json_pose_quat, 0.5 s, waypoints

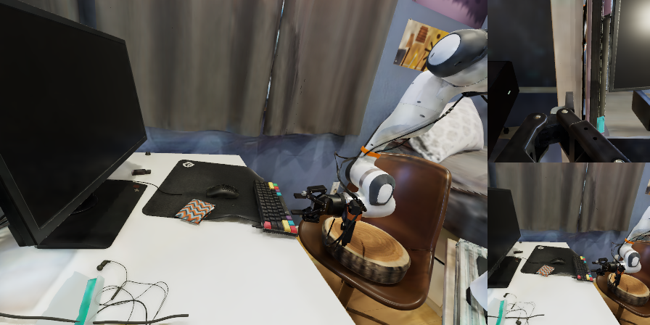R 494 -19 19, 66 75 -6, 4 4 100, 62. Camera 214 593 398, 62 -70 -36, -71 -69 12
{"arm": {"position": [0.494, -0.019, 0.019], "rotation": [0.242, 0.257, 0.681, 0.641], "gripper": 0.062}}

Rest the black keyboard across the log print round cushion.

{"arm": {"position": [0.521, 0.018, 0.018], "rotation": [0.238, 0.255, 0.682, 0.643]}}
